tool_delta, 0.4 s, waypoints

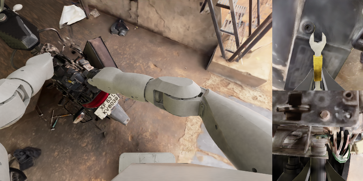R -274 765 402, -28 94 20, 59 0 81, 19. L -505 800 478, 1 100 0, -34 0 -94, 12. Base. Camera 1601, -2 90 44, 100 3 0

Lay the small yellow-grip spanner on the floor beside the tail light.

R494499500501499498481 L498500486500500500488 B500500500
